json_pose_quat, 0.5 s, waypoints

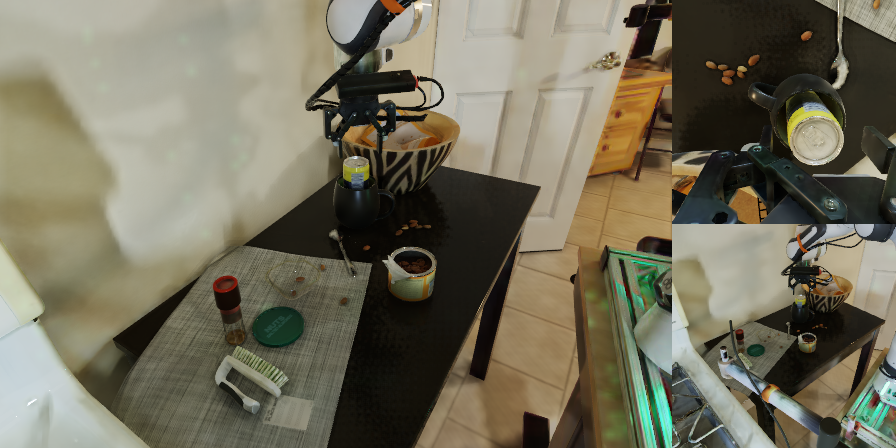R 584 -166 183, -2 0 -100, 82 57 -1, 80. Camera 281 588 537, 37 -75 -54, -91 -41 -4
{"arm": {"position": [0.584, -0.166, 0.183], "rotation": [0.007, -0.463, -0.886, 0.002], "gripper": 0.080}}

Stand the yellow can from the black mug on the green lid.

{"arm": {"position": [0.590, -0.185, 0.171], "rotation": [0.003, -0.460, -0.888, 0.000]}}
